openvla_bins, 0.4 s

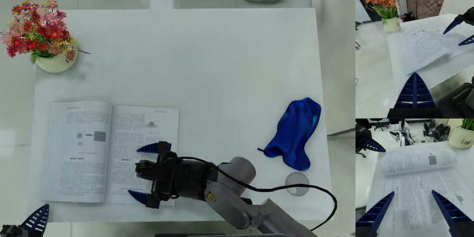R -104 139 1012, -77 -2 63, 19 -96 20, 102. L -342 236 996, 34 -71 62, 92 38 -7, 0. Camera 1043, 0 -21 -98

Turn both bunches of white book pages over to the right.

128 128 129 128 128 128 255 128 129 134 128 128 128 0
